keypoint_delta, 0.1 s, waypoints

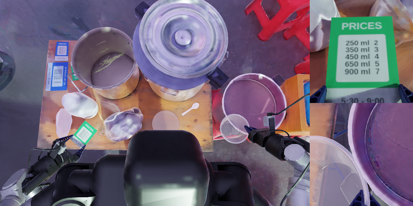R 440 1039 74, -33 78 54, 94 32 12, 3. L -376 1071 5, 50 60 63, 78 0 -62, 79. Camera 1151, 0 98 18, 100 0 0

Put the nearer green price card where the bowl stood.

R501499501503502499494499498 L530474522518476485548474497
